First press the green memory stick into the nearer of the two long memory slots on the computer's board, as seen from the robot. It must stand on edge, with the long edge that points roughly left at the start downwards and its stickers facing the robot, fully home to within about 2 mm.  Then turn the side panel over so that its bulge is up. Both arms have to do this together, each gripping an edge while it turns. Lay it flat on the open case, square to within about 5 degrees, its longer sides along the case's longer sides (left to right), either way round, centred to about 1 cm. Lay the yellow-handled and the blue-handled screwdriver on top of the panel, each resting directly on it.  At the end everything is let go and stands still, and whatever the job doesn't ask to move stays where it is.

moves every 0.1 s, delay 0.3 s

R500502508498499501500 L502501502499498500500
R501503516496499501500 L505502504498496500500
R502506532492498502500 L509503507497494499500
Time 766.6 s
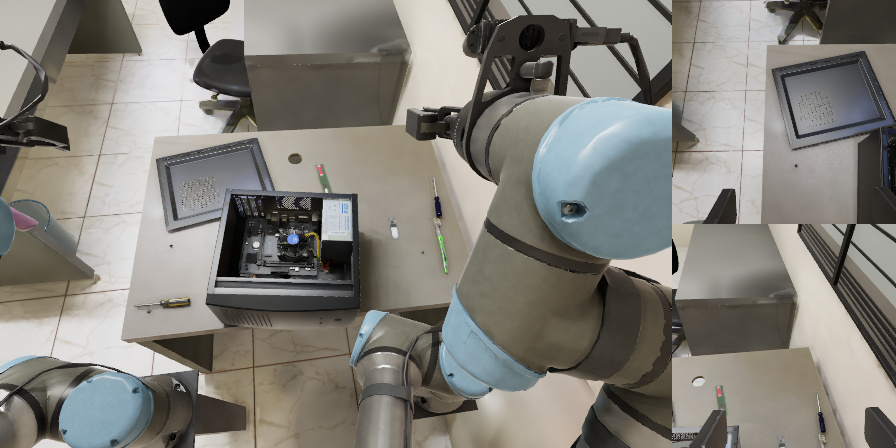C560 R548580340510558581599489496087 L391614344493587550599500515088

R501508541490497503500 L511504509496492499500
R500515555487496503500 L515506512495490499494
R497521561485495503500 L517507514494488500494
R493528566484495503500 L521508516493485499490
R491531565484495503500 L522508517492484499495
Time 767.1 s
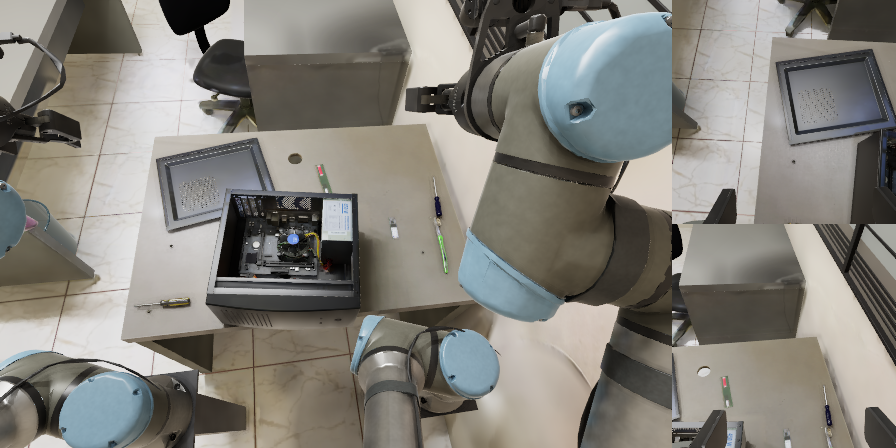C560 R548583351506566575600492500087 L394615346490589545597500523088

R487537562485495502500 L526509520491482498491
R486540561485495501500 L527510521491481499495
R482545556486496501487 L528511522490479499490
R480547554486496500487 L528512521490480499495
R478551549486496500460 L529511522490480498491
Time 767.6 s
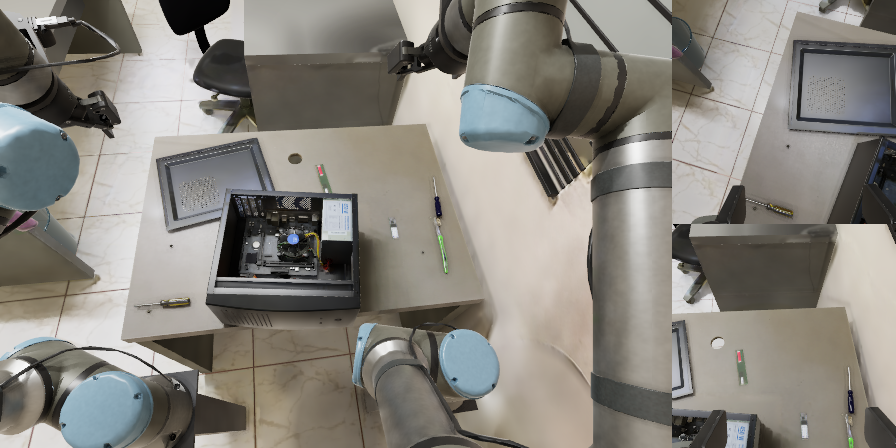C560 R543599383497584554599497510087 L405620355481594528587503549072

R477552548487496499462 L529512522491480498495
R475556543487496499463 L529511522491479498491
R474557540488496499478 L529512521490480498495
R473559535488496499493 L530511521490480498491
R473561532488496498500 L529511521490480498495
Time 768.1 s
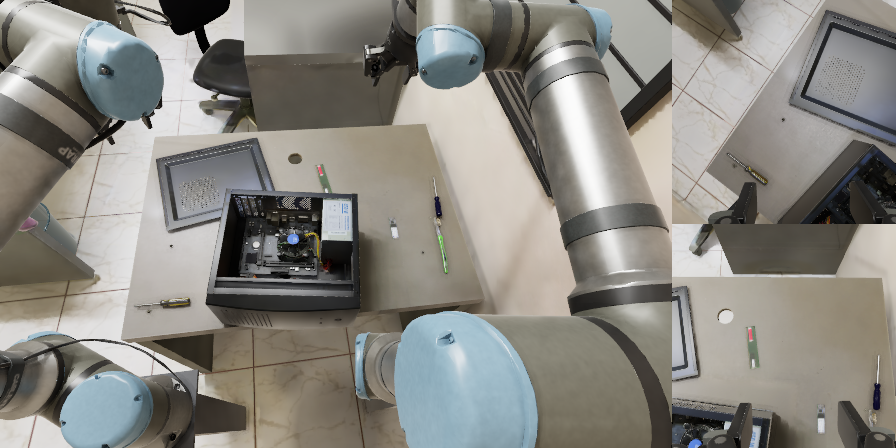C560 R534620403495593536599499516051 L417625364478597509569509572063

R472564526489496498500 L529511522490479499491
R473566522489496498500 L529511522490479499495
R475568517490497498500 L529512522490480499491
R476569515491497497500 L529512521490480498494
R478570513492497498500 L529512522490480498490
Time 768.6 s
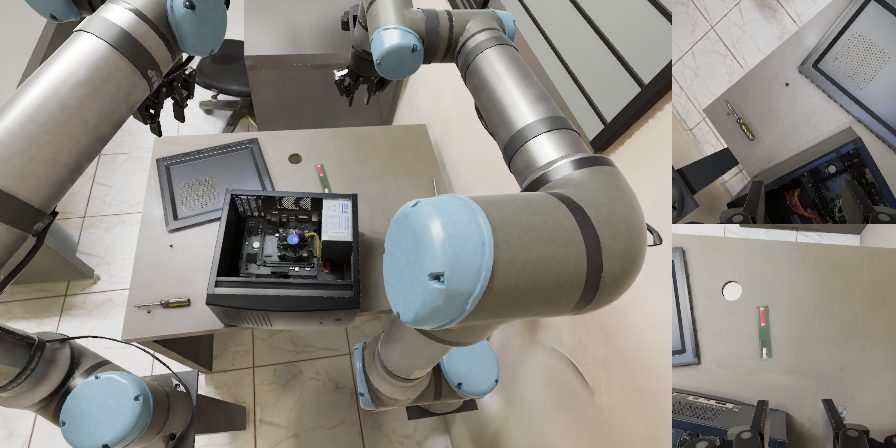C560 R521651419496599516597500523037 L431630375482597484540522589050

R479571512493497498500 L530511522490479498494
R483572510494498499500 L529511522490480498491
R485573508495498498500 L529511522490480498495
R491575504496499499500 L527511521491481499492
R494576502497499499500 L526511520491482499495
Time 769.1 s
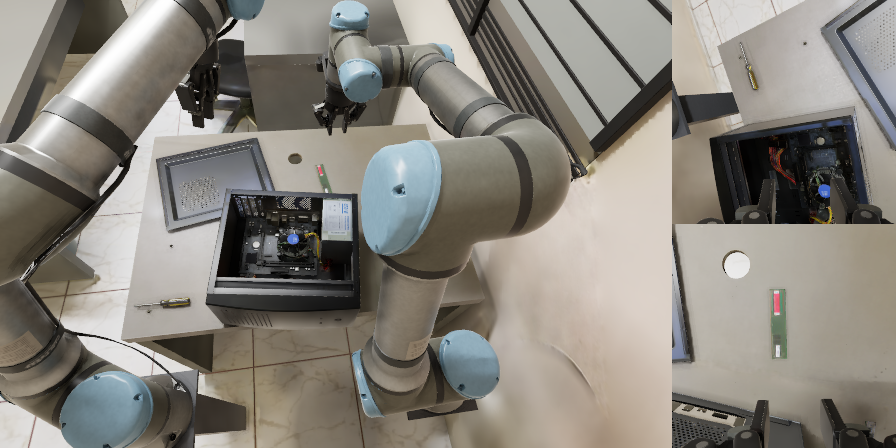C560 R511683424499600504596500528037 L444635384493593465512536593039

R498575500 L523510517492484499493
R499574500 L521509516493486499500
R500564499 L517507513494488499495
R500556499 L515506511495490499500
R500540499 L511504508496492499500
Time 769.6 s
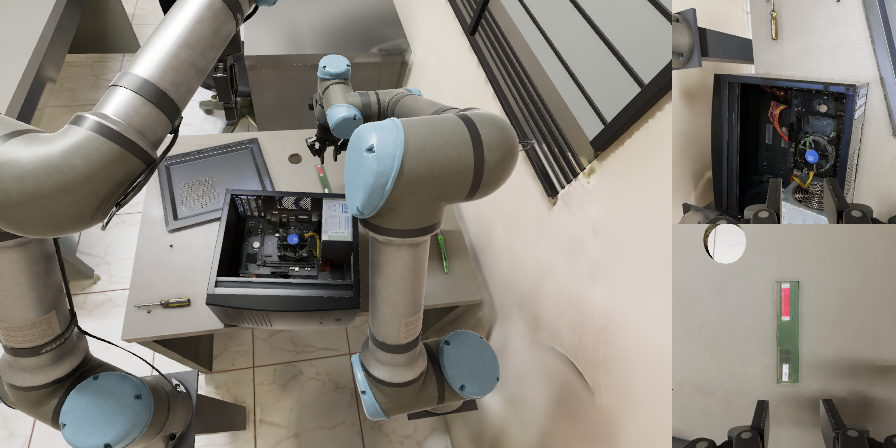C560 R508716426500600500596500529037 L456639393507588453488548587028

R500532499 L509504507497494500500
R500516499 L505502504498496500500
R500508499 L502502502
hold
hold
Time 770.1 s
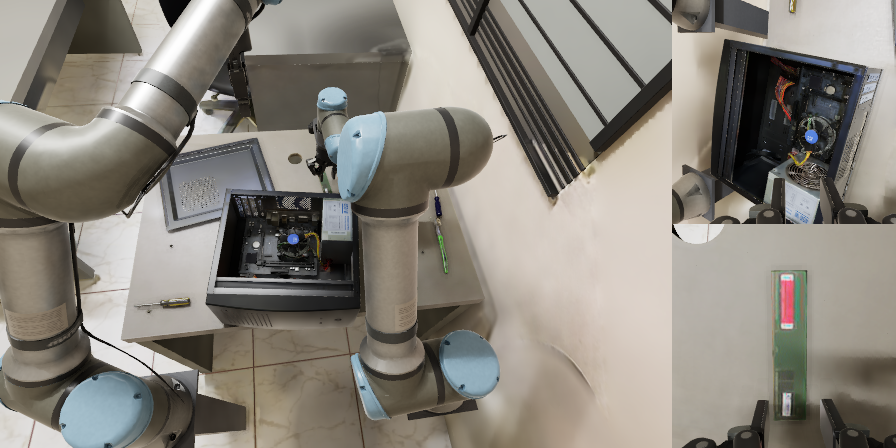C560 R508734426500600500596500529037 L461641397513585449478553582026

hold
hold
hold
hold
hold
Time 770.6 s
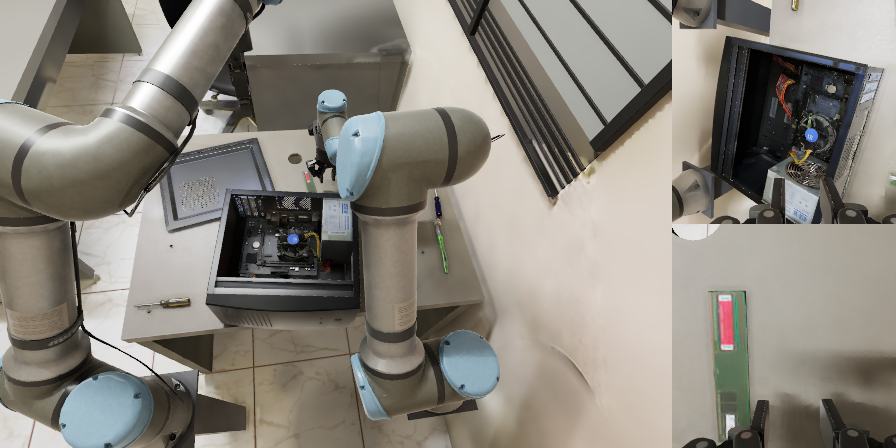C560 R508734426500600500596500529037 L461641397514585449478553582026

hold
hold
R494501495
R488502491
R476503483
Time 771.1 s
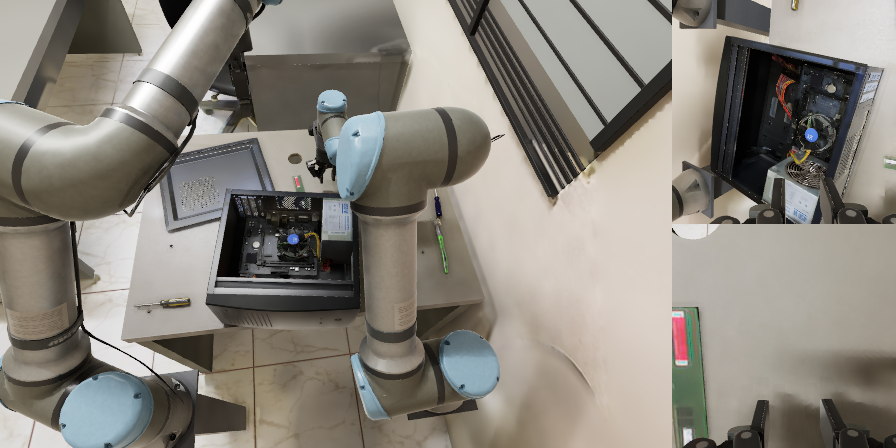C560 R508734426500600500596500529037 L461641397514585449478553582026

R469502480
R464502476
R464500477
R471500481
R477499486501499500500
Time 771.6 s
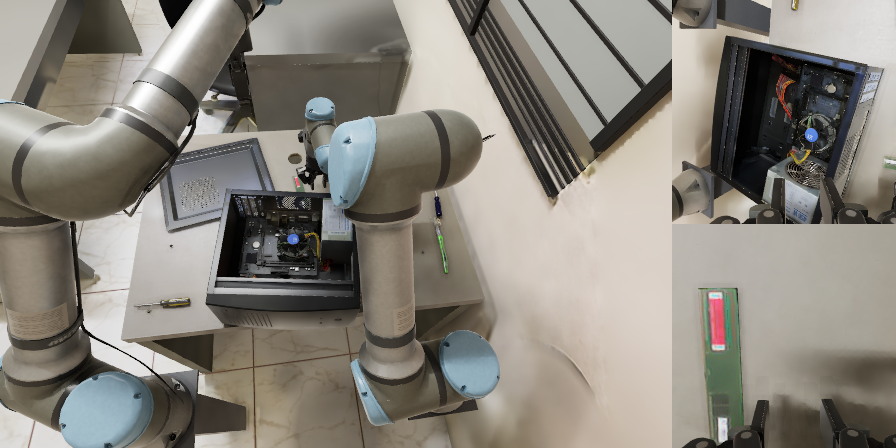C560 R499736419501600499596500529037 L461641397514585449478553582026

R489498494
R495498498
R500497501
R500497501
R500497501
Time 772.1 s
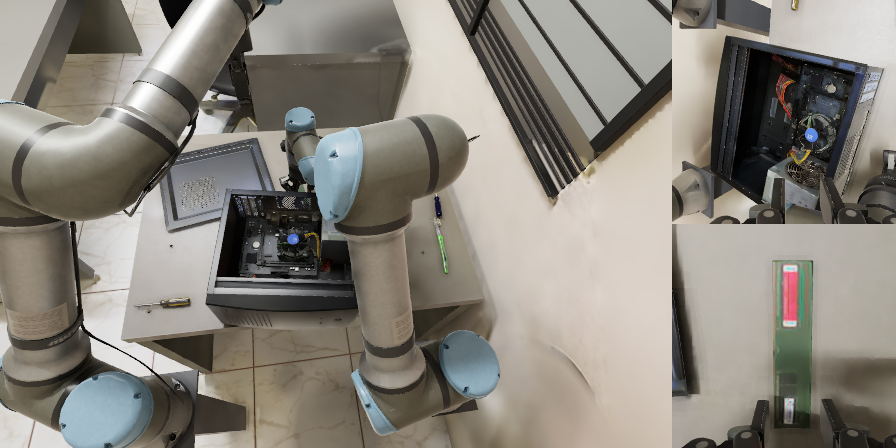C560 R489737411501600499595499530037 L461641397514585449478553582026

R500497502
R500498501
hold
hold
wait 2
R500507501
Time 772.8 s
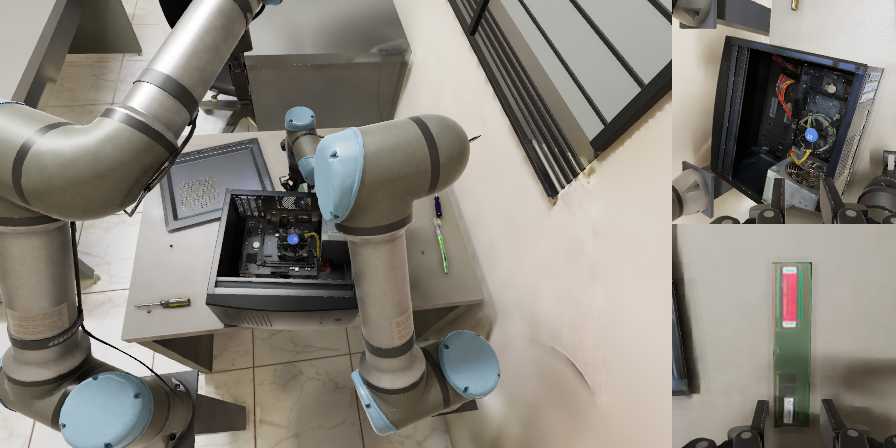C560 R489736412501600500595499530037 L461641397514585449478553582026

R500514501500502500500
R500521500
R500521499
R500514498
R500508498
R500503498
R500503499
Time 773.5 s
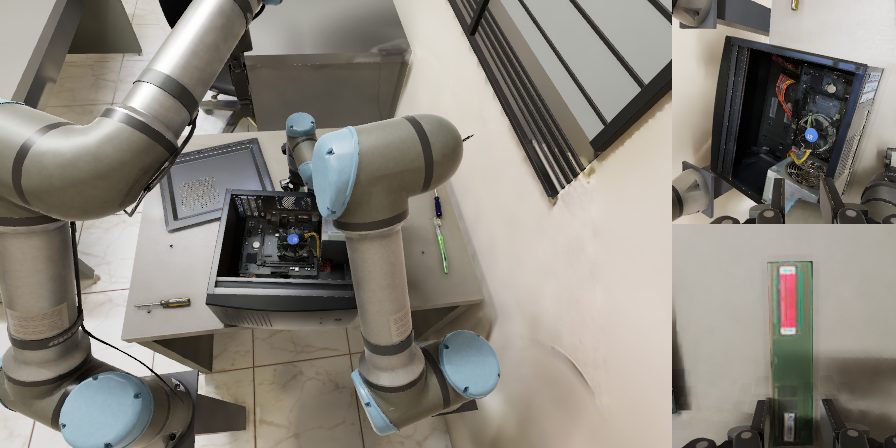C560 R489742412500600500596499528037 L461641397514585449478553582026

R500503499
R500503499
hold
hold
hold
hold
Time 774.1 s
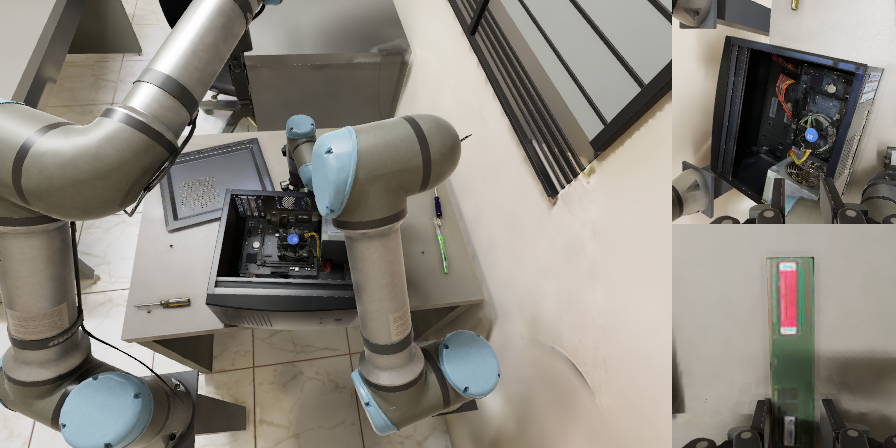C560 R489743412501600500596499528037 L461641397514585449478553582026

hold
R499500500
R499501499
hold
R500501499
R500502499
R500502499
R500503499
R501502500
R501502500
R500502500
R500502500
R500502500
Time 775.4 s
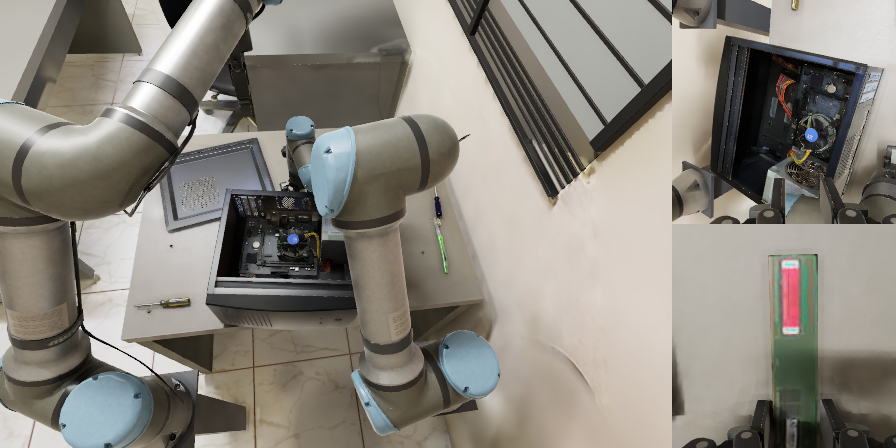C560 R489744412501600500596499528037 L461641397514585449478553582026

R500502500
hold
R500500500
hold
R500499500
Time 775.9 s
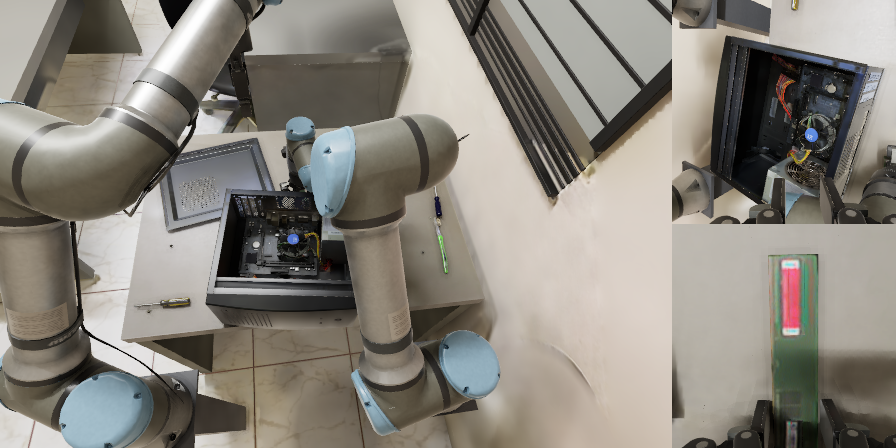C560 R488745412500600500596500528037 L461641397514585449478553582026

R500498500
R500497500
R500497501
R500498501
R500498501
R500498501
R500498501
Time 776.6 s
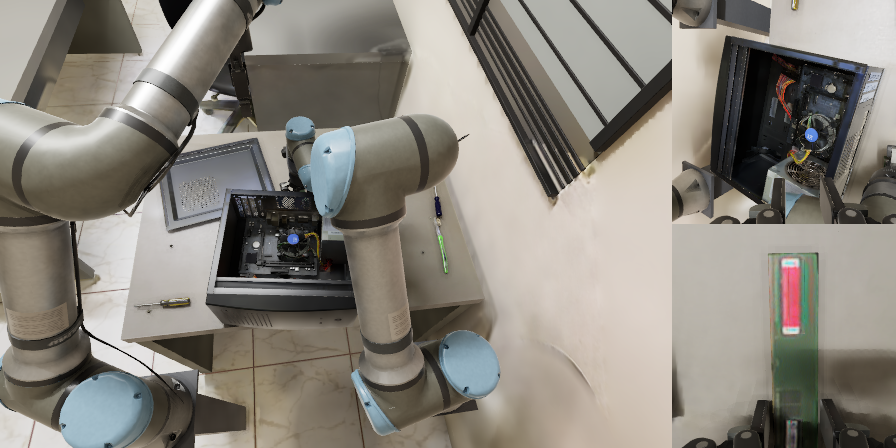C560 R489745412501600500596499528037 L461641397514585449478553582026

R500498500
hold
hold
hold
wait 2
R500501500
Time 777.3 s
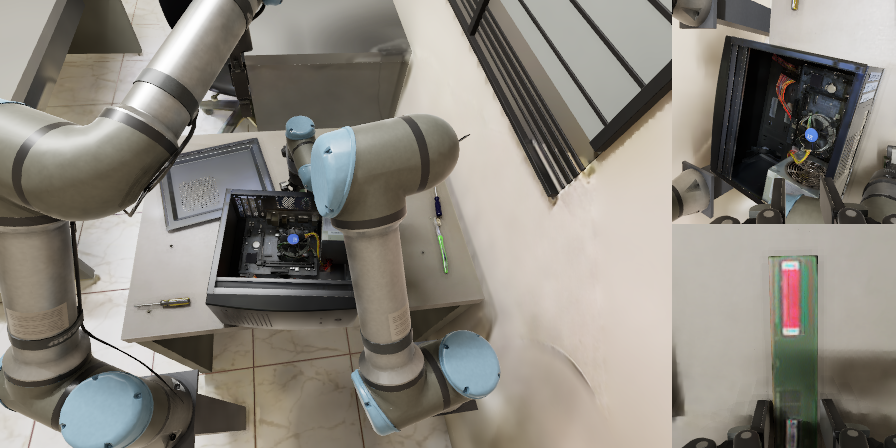C560 R488744412500600500596499528037 L461641397514585449478553582026

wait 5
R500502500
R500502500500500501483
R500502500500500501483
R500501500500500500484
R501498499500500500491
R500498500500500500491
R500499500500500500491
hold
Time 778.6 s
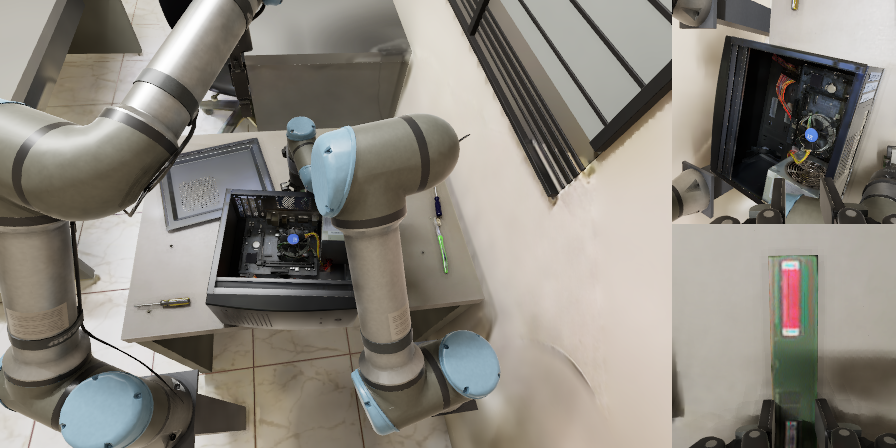C560 R489745412500600500596500528029 L461641397514585449478553582026

hold
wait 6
R500493500
R500487499
R500477500502497500490
R501471500503495501490
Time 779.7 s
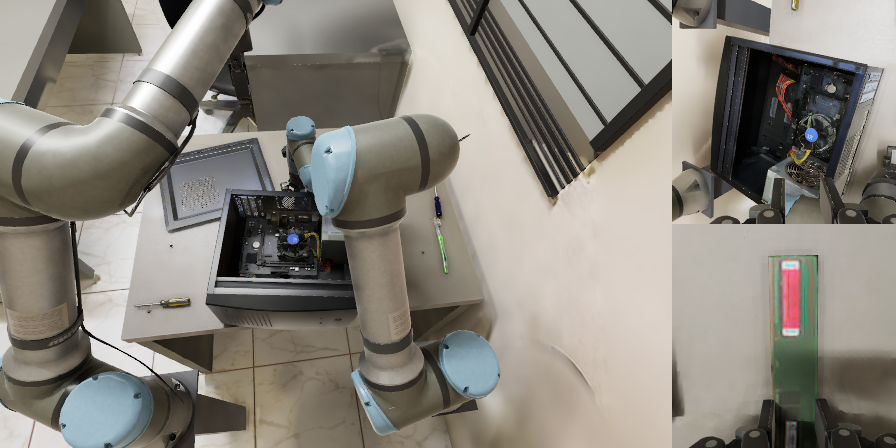C560 R489744412500600500596500528029 L461641397514585449478553582026

R502459498506491501490
R503451497507490501490
R503438498510486501490
R503431498510485501490
R505425496513481501490
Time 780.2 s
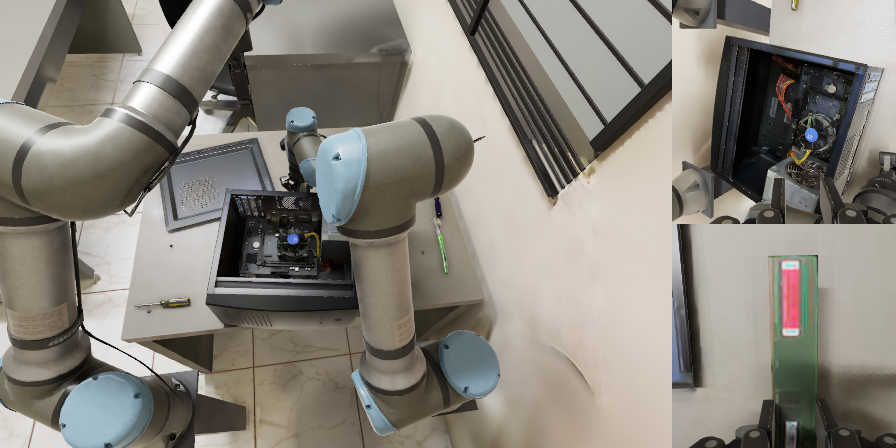C560 R489729411499600506593499537029 L461641397514585449478553582026

R506425495514480500490
R510432492518476498490
R513439491520473496490
R516455487523471494490 L507503501
R517465487523472493490 L513507501
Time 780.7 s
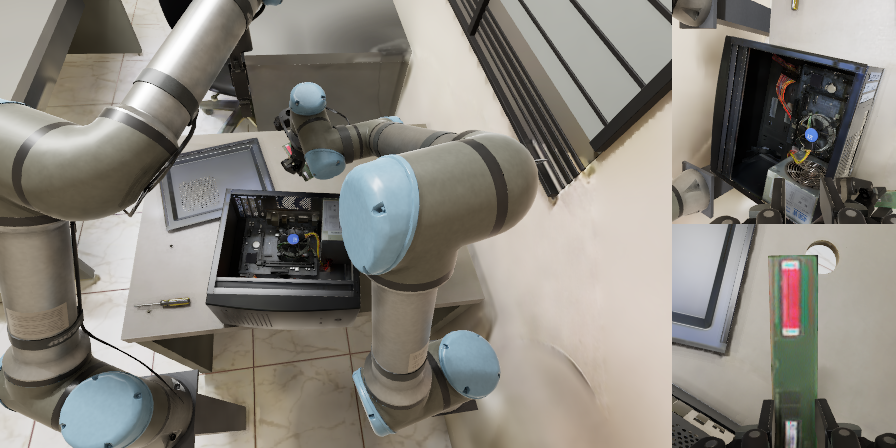C560 R491700410494597523580491559029 L461641397514585449478553582026

R518476486523473491490 L525513501
R518478486523473489490 L531517501
R518481486524475487490 L542523501
R518481486525476486490 L548527502
R518484486524478484490 L552529502
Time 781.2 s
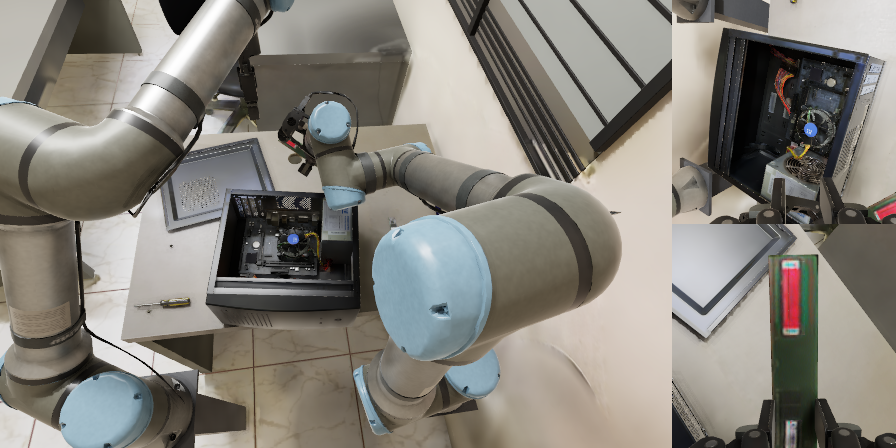C560 R498682405487585551546459579029 L466644397514585449478553582026

R517485486524479483490 L552529502
R515488488520483484490 L546526501
R513490490518486487490 L540522501
R509494492512490490490 L529516501
R507496493510492493490 L523512501
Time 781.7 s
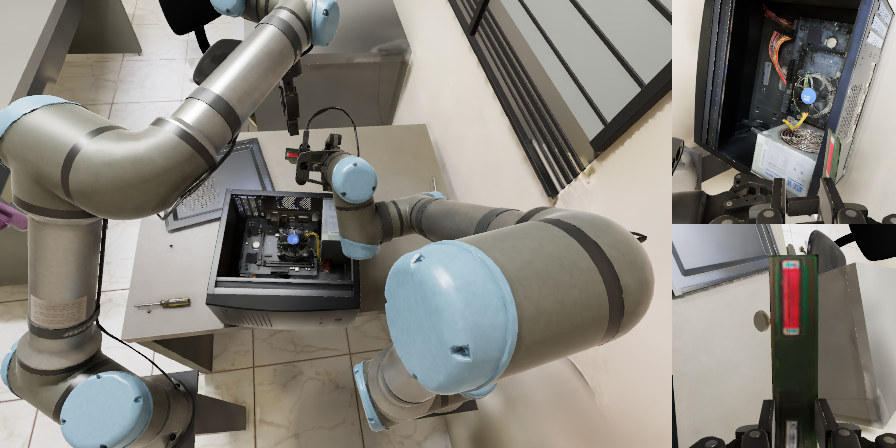C560 R506674398481561577501422563029 L490657398514585449478553582026

R504498497505496496490 L512506500
R502500499502498499490 L506502500
hold
hold
hold
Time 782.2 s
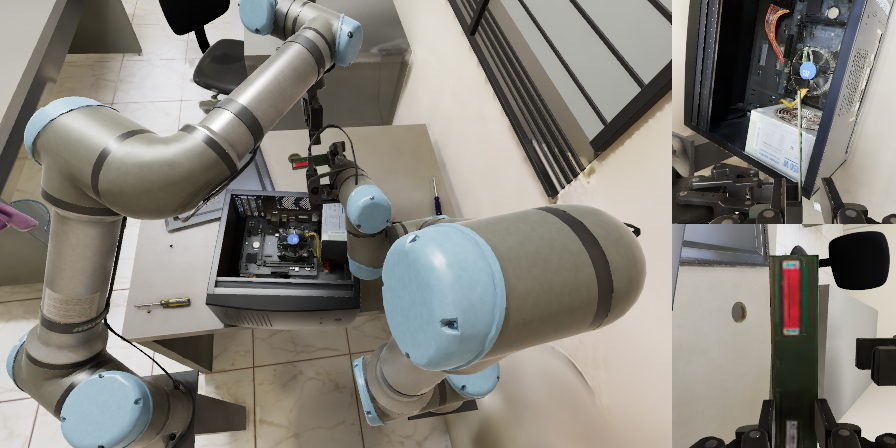C560 R509672396478553582486415551029 L498662399514585448477553582026

hold
L502506497
L502513493
L502520488501500500494
L502518487501500500494
L503517488501500500487
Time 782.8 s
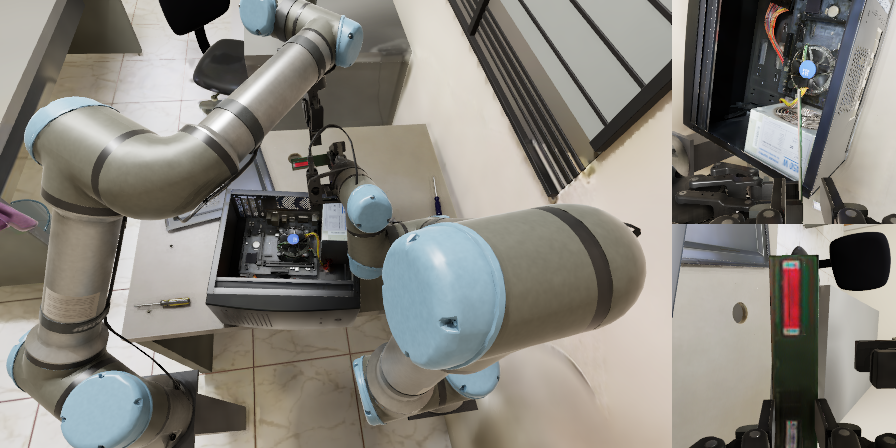C560 R509672396478553582486415551029 L499665398514584448477553581026

L503515489500500500492
L502509493500500500493
L500502497
L500498500
hold
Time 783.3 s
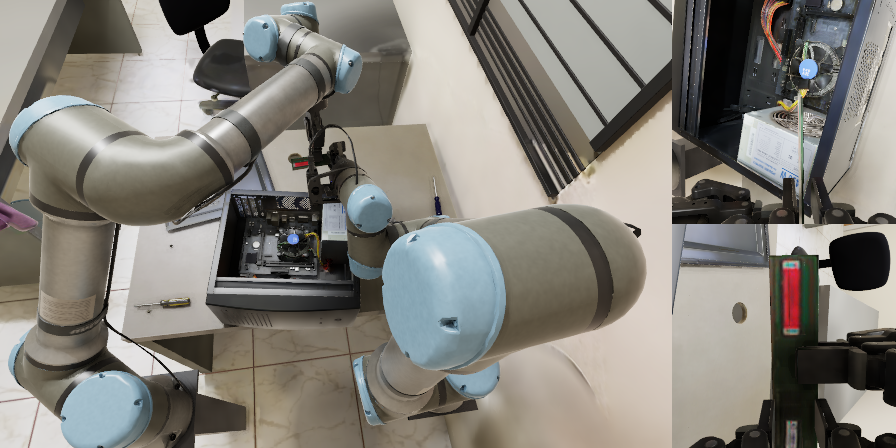C560 R509672396478553582486415551029 L500673393513585449477553582013

hold
hold
L499499500500500500487
L499499500500500500487
L499499500500500500487
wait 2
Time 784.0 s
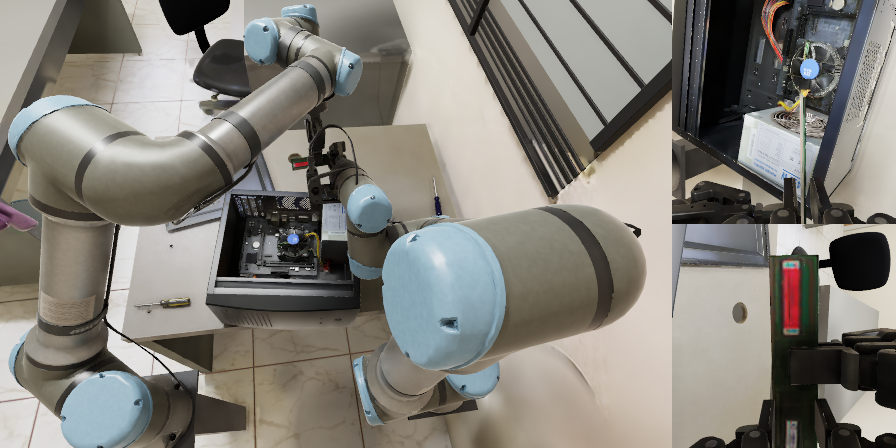C560 R509672396477553582486415551029 L500673393513585449477553582003

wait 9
R500501500500500500517
R500501500500500500517
R500501500500500499517
R500501500500500499508
R500501500
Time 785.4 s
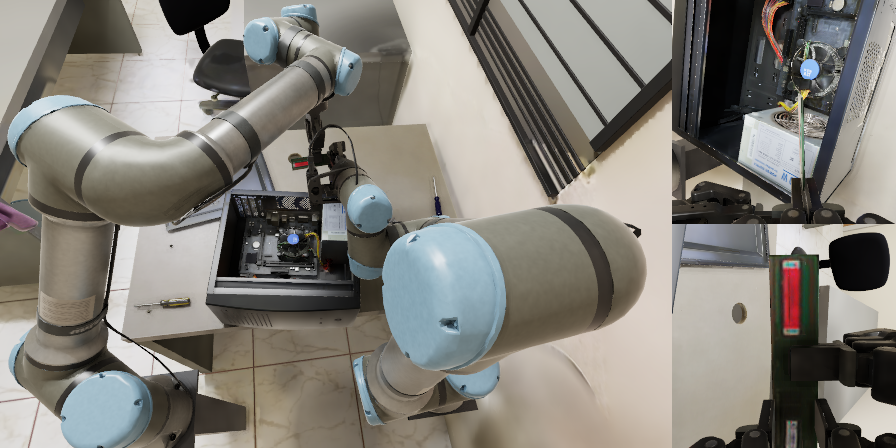C560 R509672396477552582486415551037 L500673393513585449477553582003

hold
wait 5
R502495494
R504491488
R515485484500499500500
R525482486500497500500
